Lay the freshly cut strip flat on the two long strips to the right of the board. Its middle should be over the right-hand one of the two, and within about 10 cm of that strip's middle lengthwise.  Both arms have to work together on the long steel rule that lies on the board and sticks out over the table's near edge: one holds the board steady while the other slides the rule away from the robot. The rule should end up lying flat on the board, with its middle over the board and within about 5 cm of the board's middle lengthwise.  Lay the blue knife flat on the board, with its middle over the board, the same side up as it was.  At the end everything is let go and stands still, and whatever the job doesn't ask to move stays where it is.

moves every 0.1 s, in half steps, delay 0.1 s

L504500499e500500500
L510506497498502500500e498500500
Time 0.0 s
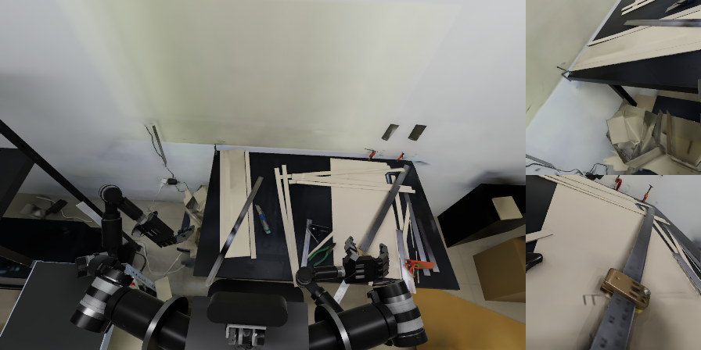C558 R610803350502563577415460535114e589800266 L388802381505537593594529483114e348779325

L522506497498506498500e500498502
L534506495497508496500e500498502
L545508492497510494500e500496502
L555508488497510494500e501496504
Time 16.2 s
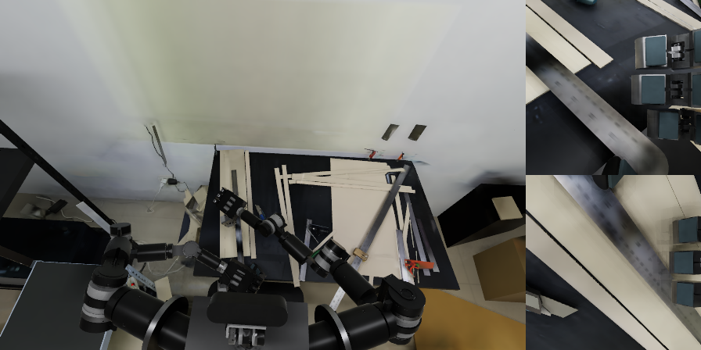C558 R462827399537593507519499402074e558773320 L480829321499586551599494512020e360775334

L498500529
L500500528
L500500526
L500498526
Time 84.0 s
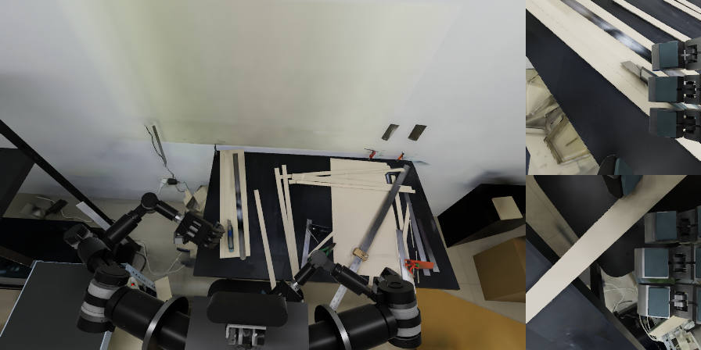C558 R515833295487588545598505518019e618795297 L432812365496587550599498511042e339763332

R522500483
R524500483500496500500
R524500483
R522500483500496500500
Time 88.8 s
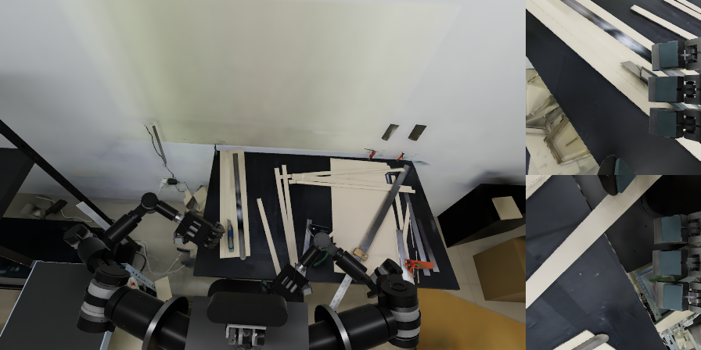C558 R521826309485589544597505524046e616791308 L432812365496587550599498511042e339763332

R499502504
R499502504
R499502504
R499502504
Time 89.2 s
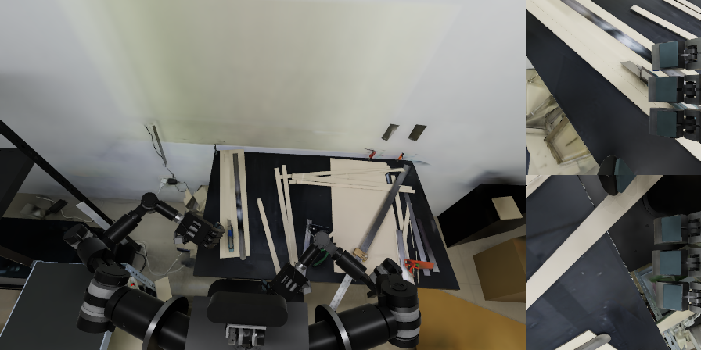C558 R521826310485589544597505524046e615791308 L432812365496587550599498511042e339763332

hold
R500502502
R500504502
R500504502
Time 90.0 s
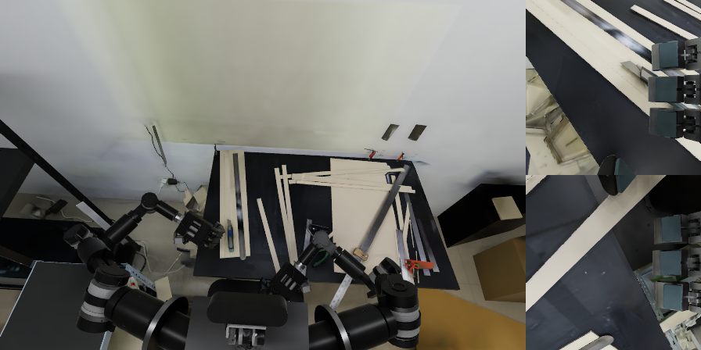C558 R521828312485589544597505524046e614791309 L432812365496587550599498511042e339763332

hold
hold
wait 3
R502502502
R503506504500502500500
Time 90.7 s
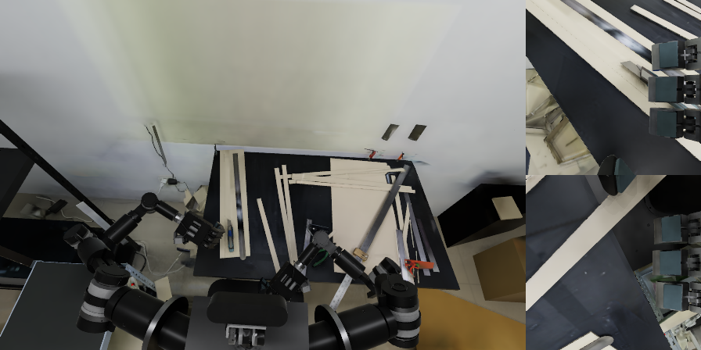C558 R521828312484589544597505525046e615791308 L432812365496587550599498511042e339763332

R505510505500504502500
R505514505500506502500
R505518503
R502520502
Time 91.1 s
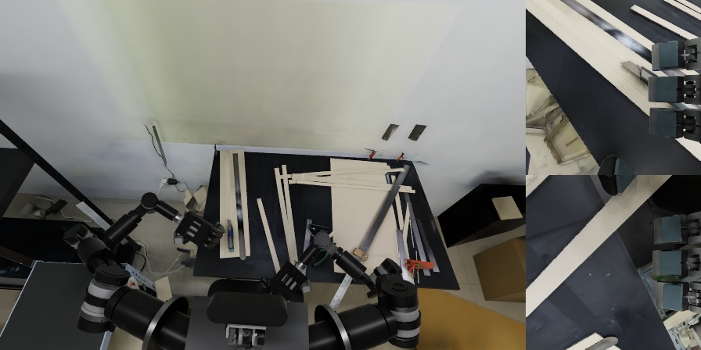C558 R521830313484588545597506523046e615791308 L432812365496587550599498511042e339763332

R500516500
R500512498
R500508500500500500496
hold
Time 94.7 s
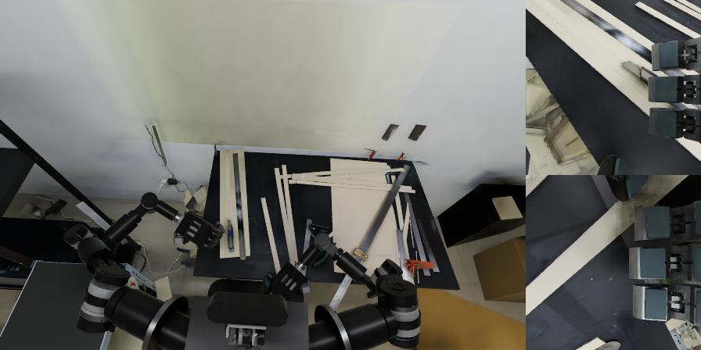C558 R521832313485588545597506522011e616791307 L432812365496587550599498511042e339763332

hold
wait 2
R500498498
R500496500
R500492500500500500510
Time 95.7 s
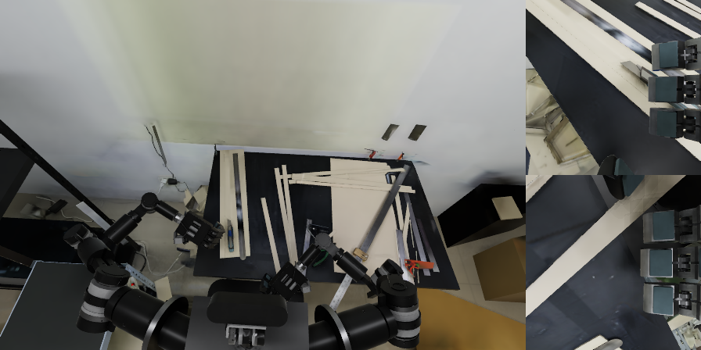C558 R521830313486588546598505520028e617791307 L432812365496587550599498511042e339763332

R496500501498506500509
R496504501498506500506
R498506498
R500510498
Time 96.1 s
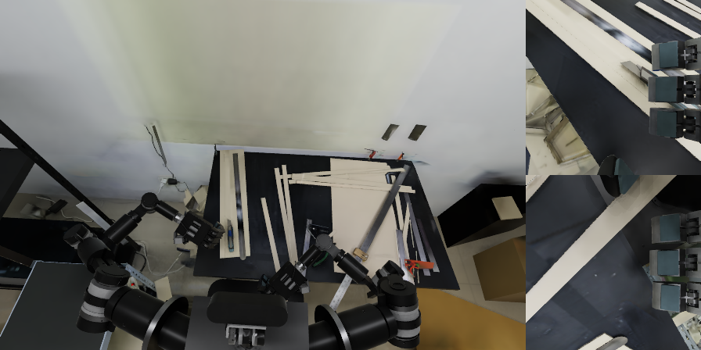C558 R520830313487588546598506516041e617792305 L432812365496587550599498511042e339763332

R500512500
R500512500
R500510500
R500506500
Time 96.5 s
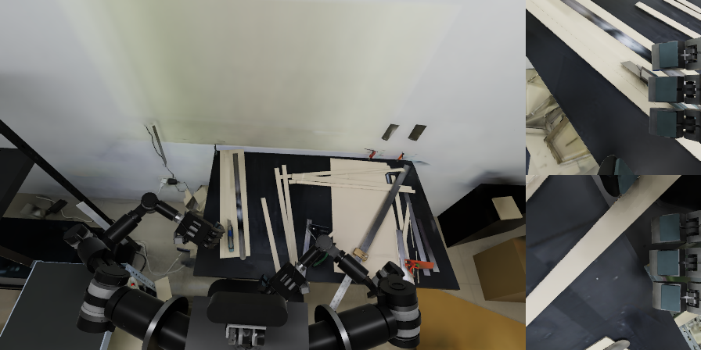C558 R521832314487588546599506516041e617792305 L432812365496587550599498511042e339763332

hold
R500500500500500500489
R500500498500500500489
hold
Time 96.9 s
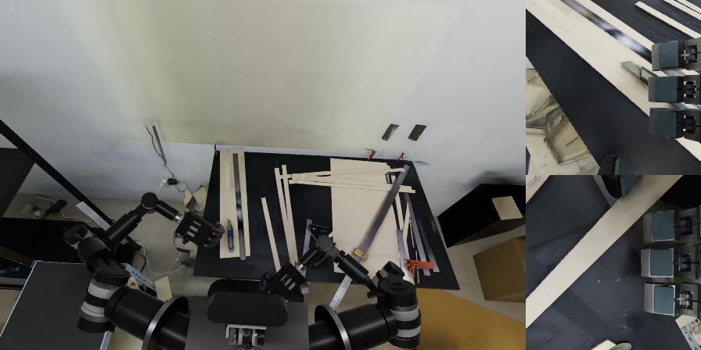C558 R521833314487588546599506516029e617792305 L432812365496587550599498511042e339763332

hold
hold
hold
hold
R500500500500500500495
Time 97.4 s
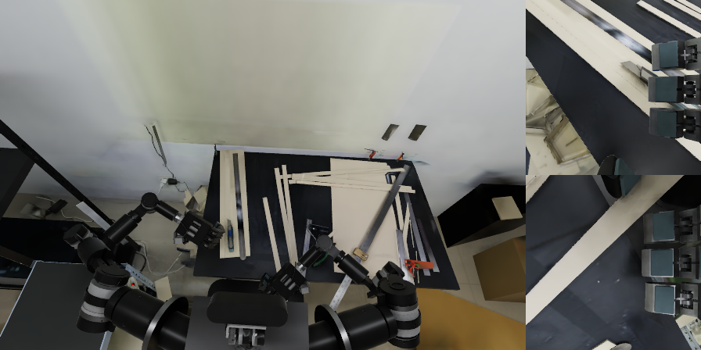C558 R521833314488588546599506516029e617792305 L432812365496587550599498511042e339763332

R500500500500500500495
hold
hold
hold
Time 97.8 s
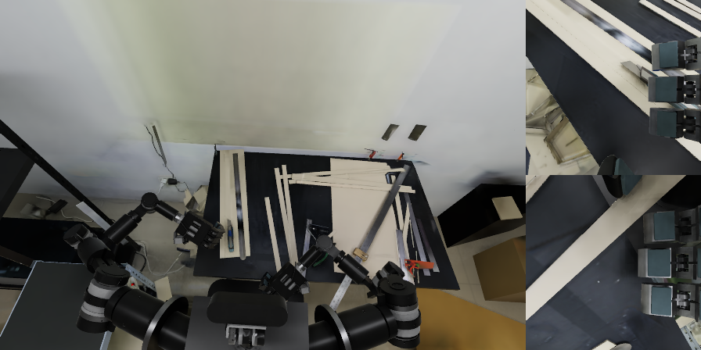C558 R521833314488588546599506516024e618792304 L432812365496587550599498511042e339763332

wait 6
R500500498500500500496
R501500496
R501498492
R502498488
R503498481
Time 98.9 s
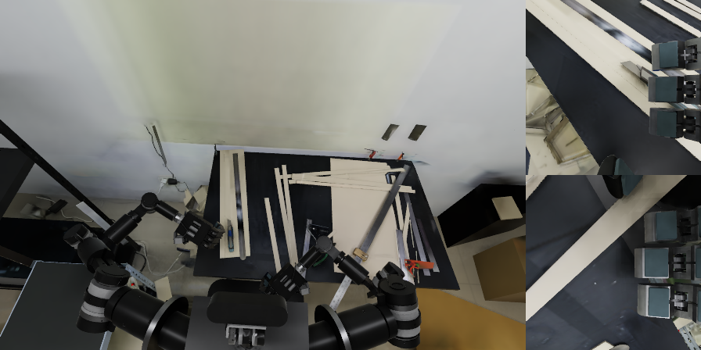C558 R521833312487588546599506516019e618792304 L432812365496587550599498511042e339763332

R505500477
R506500473
R506500473
R506500473
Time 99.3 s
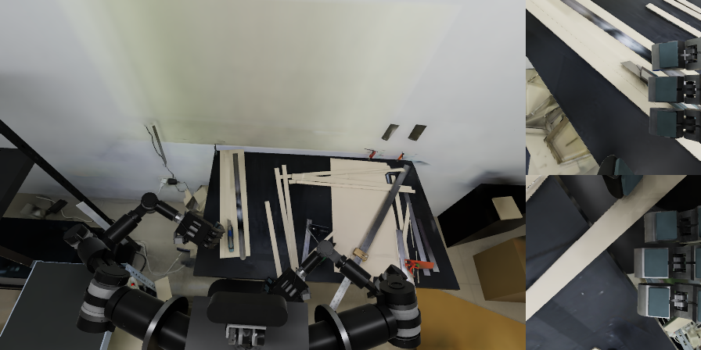C558 R522833307487588546599506516019e620793301 L432812365496587550599498511042e339763332

R506500473
R504500473
R504502471
R504502483
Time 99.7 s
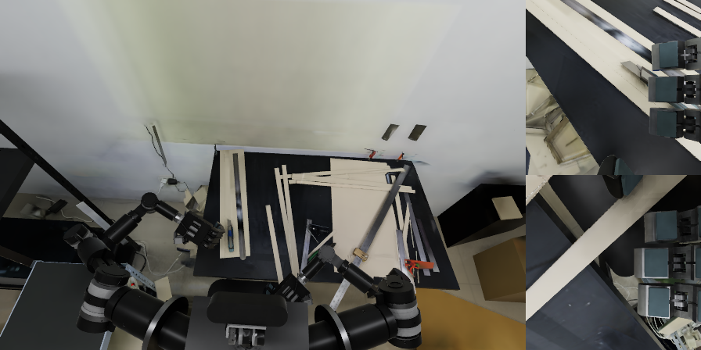C558 R523833301487588546599506516019e623793297 L432812365496587550599498511042e339763332

R504500487
R504500483
R503500490
R501500496
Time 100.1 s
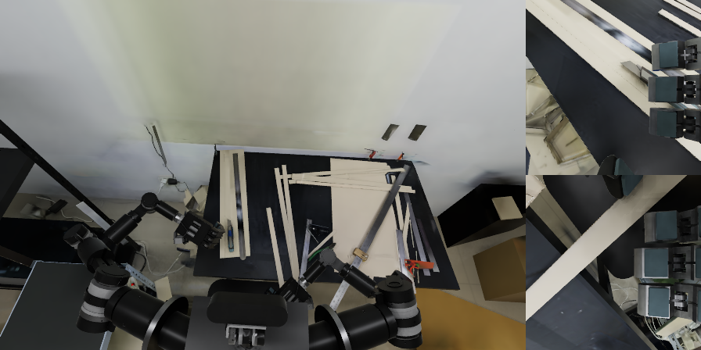C558 R523833298487588546599506516019e624793295 L432812365496587550599498511042e339763332

R500500498500500500512
R500500500500500498512
R502498500500500498510
R502498500500500500508
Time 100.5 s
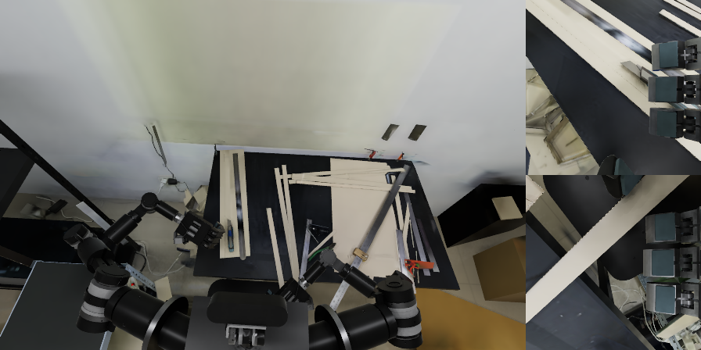C558 R524833297488588545599505516034e624793295 L432812365496587550599498511042e339763332

R501498504500500500506
R501496506500502500505
R500494514
R499496522
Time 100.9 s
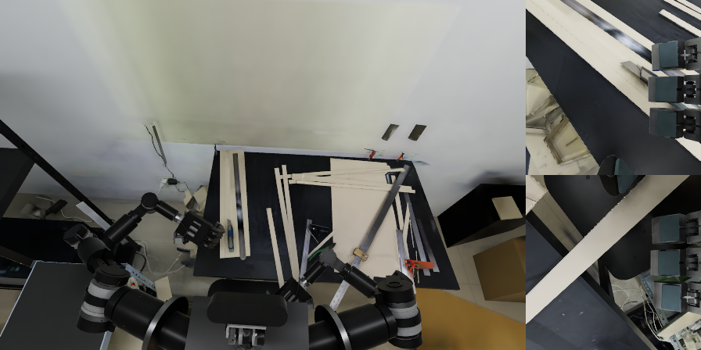C558 R524833298488588546599505515042e625793295 L432812365496587550599498511042e339763332

R497496525
R495496523500502500500
R497496521
R497496521
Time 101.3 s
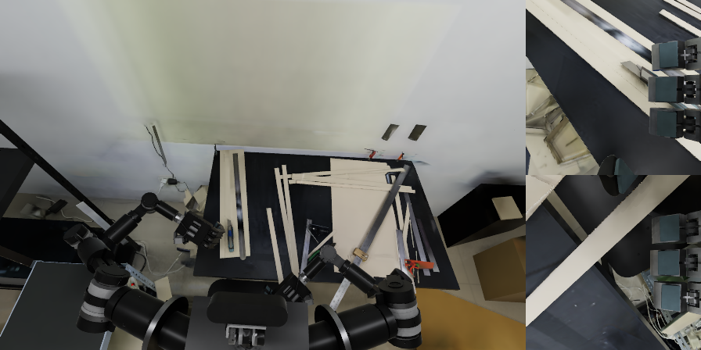C558 R524832303489588546599505514042e623793298 L432812365496587550599498511042e339763332

R497496519
R498498514500502500500
R500498514
R500498512
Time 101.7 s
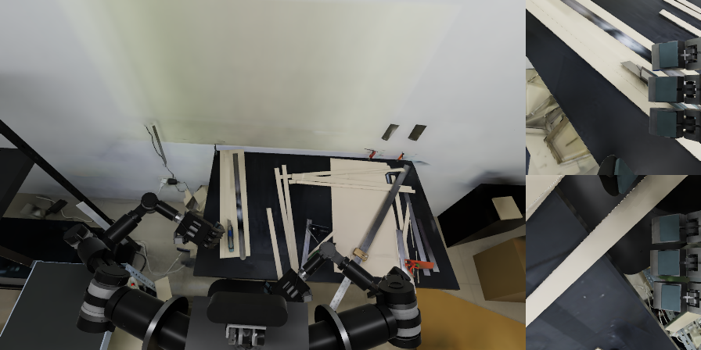C558 R523832307489588546599505513042e622792300 L432812365496587550599498511042e339763332

R497498510
R497498510
R499498506
R499498504
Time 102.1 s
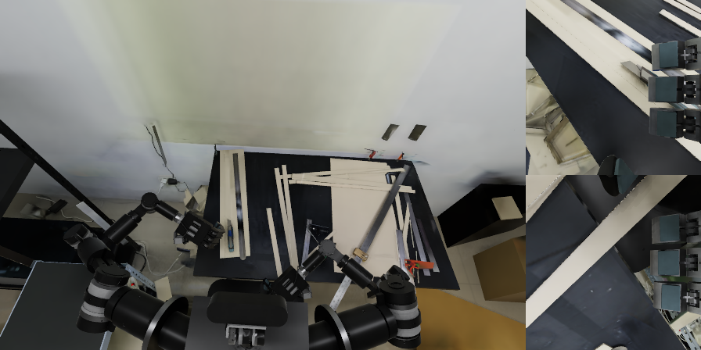C558 R523831309489588546599505513042e621792301 L432812365496587550599498511042e339763332

R499500506
R499502508500502498500
R499500506
R499500504
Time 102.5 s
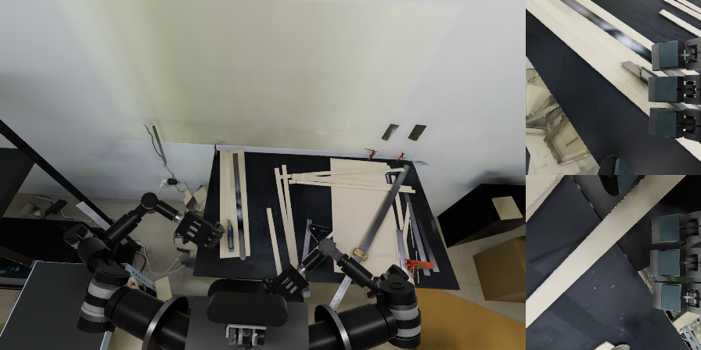C558 R522831310489588546599505513042e621792302 L432812365496587550599498511042e339763332

R501500504
R500502502
R500504502
R500504502
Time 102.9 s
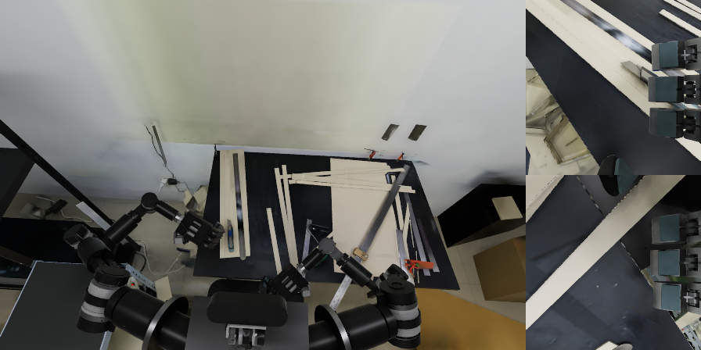C558 R522832311490588546599505512042e620792302 L432812365496587550599498511042e339763332

R498504502
R498504502
R500504502
R500504502
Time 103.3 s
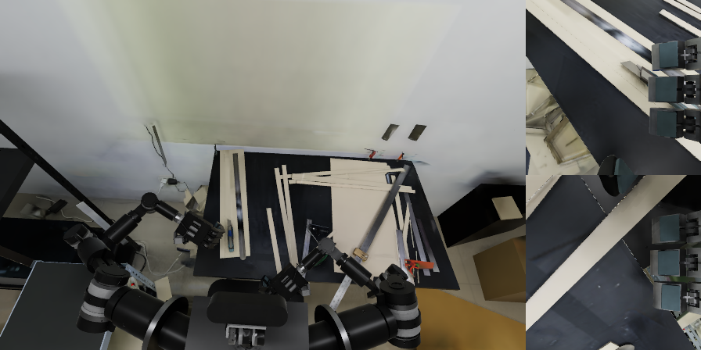C558 R522833312490588546599505512042e620792302 L432812365496587550599498511042e339763332

R498504502
hold
R500502500
hold
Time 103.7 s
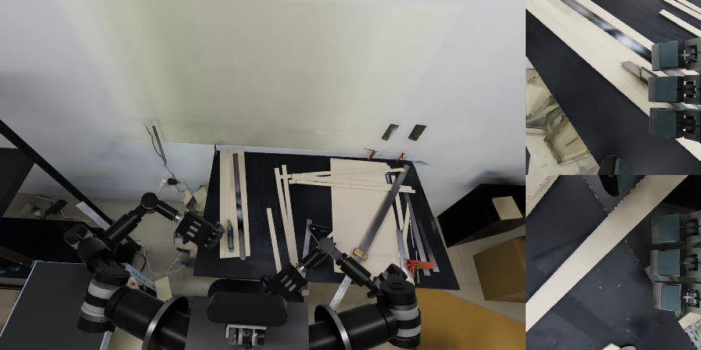C558 R522833313490588546599505512042e620792302 L432812365496587550599498511042e339763332

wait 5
R498500500
R498502500500500500492
R498502500500500500492
R500500500500500500496
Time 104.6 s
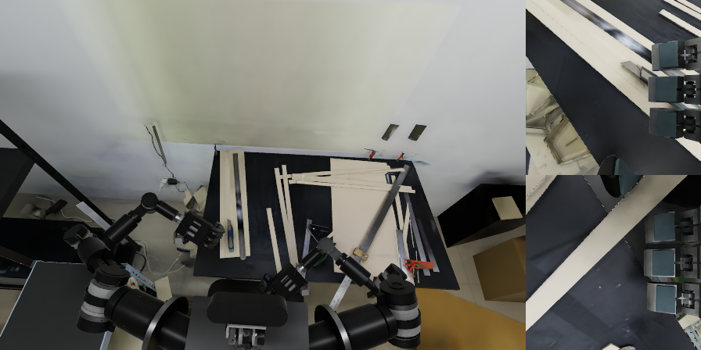C558 R521834313490588546599505512034e619792302 L432812365496587550599498511042e339763332

R500500500500500500494
R498500500500500500496
hold
hold
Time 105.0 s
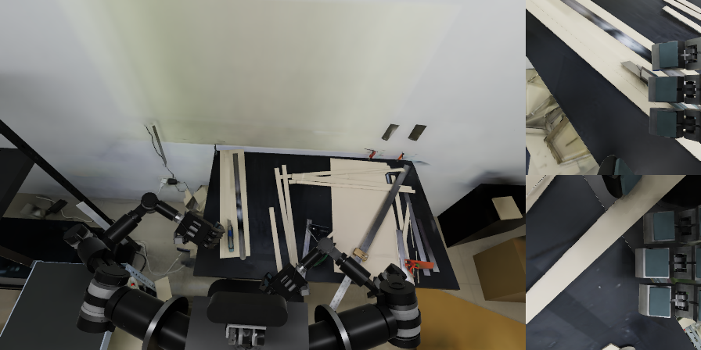C558 R521834313490588546599505512022e619792302 L432812365496587550599498511042e339763332

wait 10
R500498500
R500494500
R500492500
R500490500
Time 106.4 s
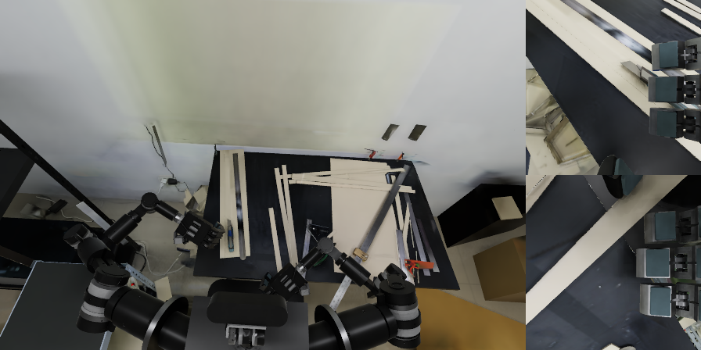C558 R521833313490588546599505512022e619792303 L432812365496587550599498511042e339763332

R500488500
R500486500502500502500
R500488502
R502494500
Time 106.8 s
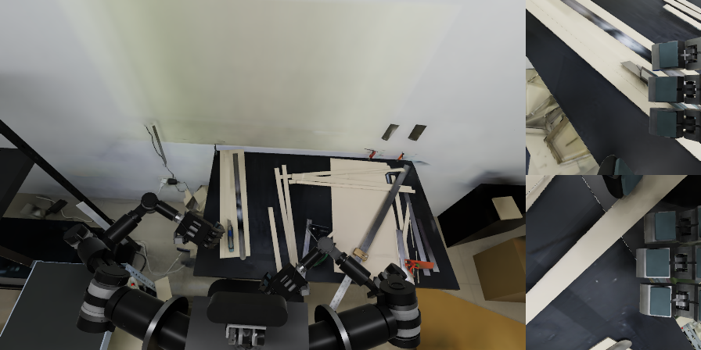C558 R521831312489588546599505512022e619792303 L432812365496587550599498511042e339763332

hold
hold
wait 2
R501496504
R501492508
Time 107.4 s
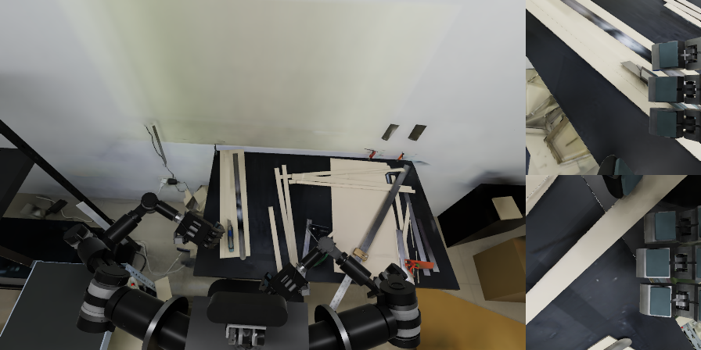C558 R521830312489588547599505512022e620792303 L432812365496587550599498511042e339763332

R504486514
R506484517
R505488522
R505492523
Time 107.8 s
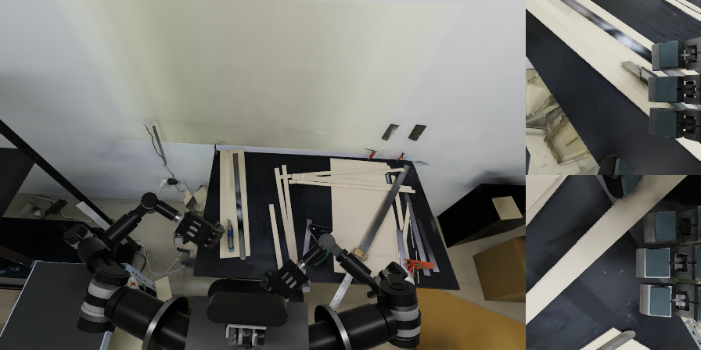C558 R522828315489588547599506513022e619791305 L432812365496587550599498511042e339763332

R508496525
R508498527500502500500
R508500527
R506500527
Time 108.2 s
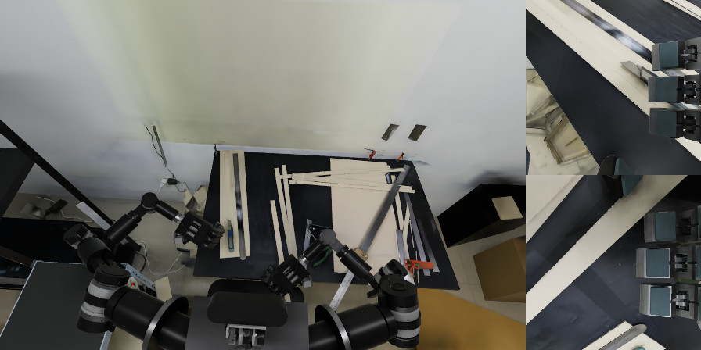C558 R524827321490588547599505512022e619790308 L432812365496587550599498511042e339763332

R506500527
R508498525500502500500
R508498525
R508500527
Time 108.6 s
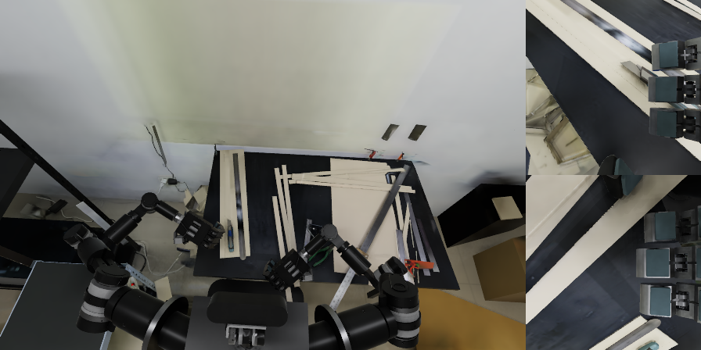C558 R525827327490588547599505511022e618788311 L432812365496587550599498511042e339763332

R504500516
R504498516
R505498523500502500500
R506500527
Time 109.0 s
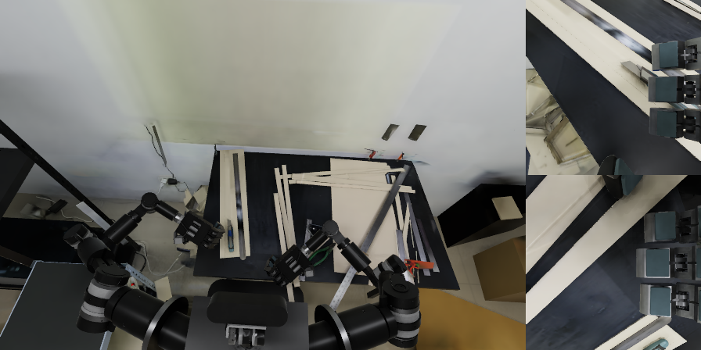C558 R527827331491588547599505510022e618788313 L432812365496587550599498511042e339763332

R508500527
R508498525
R506498525500502500500
R506500527
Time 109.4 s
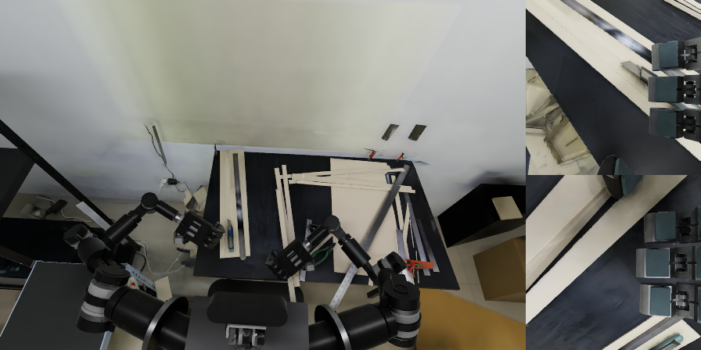C558 R529827337491588547599505509022e617786315 L432812365496587550599498511042e339763332

R508500527
R504498516
R504498516
R507500523500502500500
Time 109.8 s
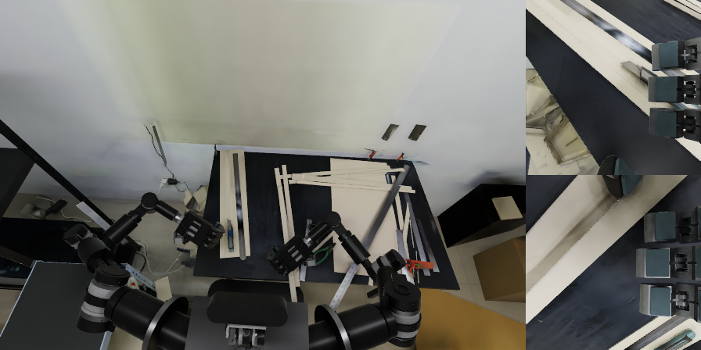C558 R530827342492588547600505508022e616785318 L432812365496587550599498511042e339763332

R508500525
R506500525
R506498527
R506498527498502500500
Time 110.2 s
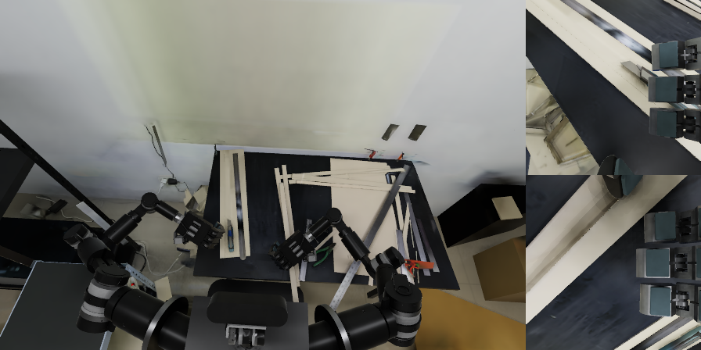C558 R532827348492588547600505507022e615783321 L432812365496587550599498511042e339763332

R508498525
R508498525
R504500516
R502500516
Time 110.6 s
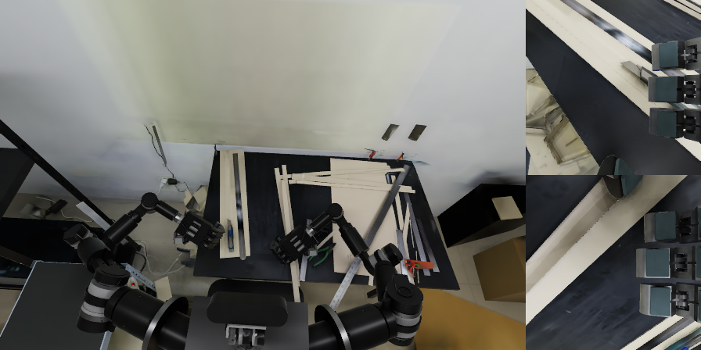C558 R533827353493588547600505506022e613781324 L432812365496587550599498511042e339763332

R505500523
R508498527500502500500
R508498527
R506500527
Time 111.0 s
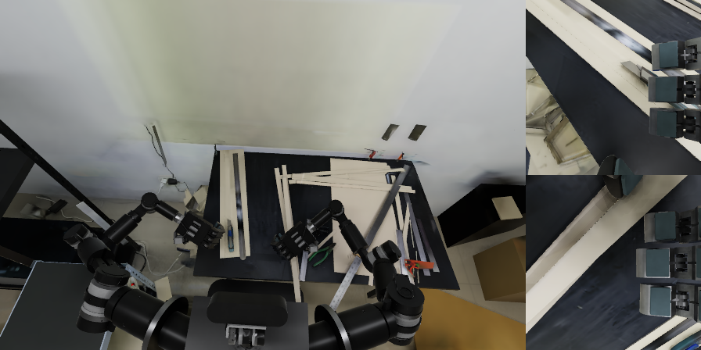C558 R534827358493588547600505505022e611779326 L432812365496587550599498511042e339763332

R506500525
R505502520
R504506516
R503510510
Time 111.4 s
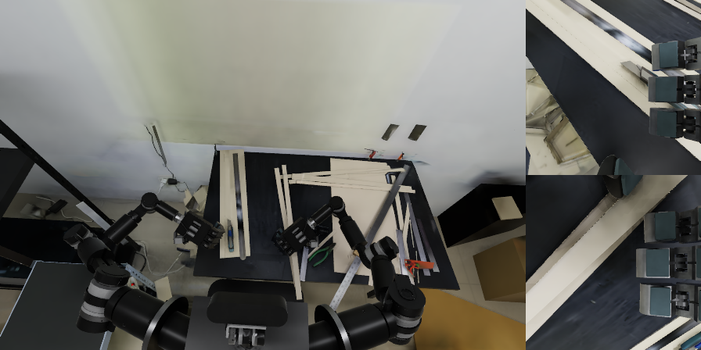C558 R536827363493588547600505505022e609777329 L432812365496587550599498511042e339763332

R501510506e487506496
R500508502e489506493
R500510500
R500506500
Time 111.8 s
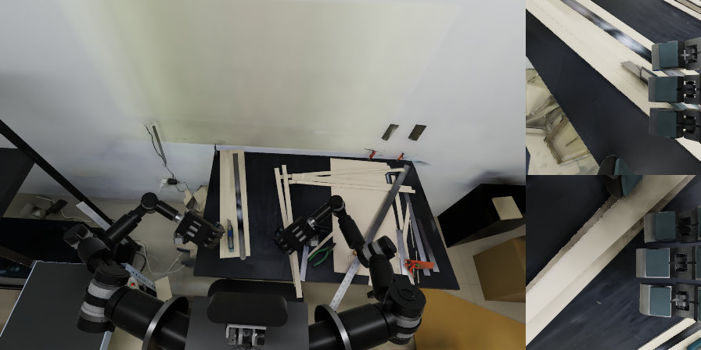C558 R536829364493588547600505505022e606777330 L432812365496587550599498511042e339763332

R500504500
hold
hold
hold
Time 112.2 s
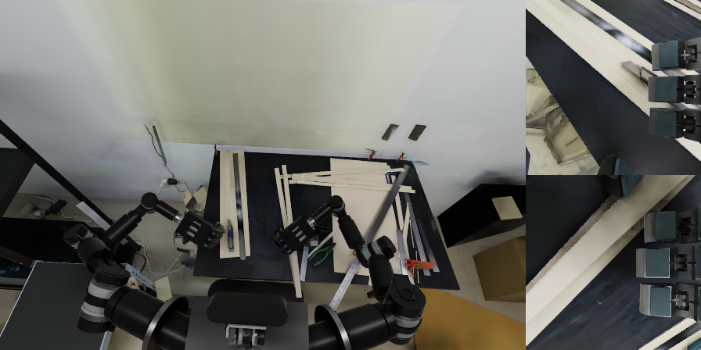C558 R536830365493588547600506505022e606777330 L432812365496587550599498511042e339763332

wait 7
R500500500500502500508
R500500500500502500508
R500498500
R500496500
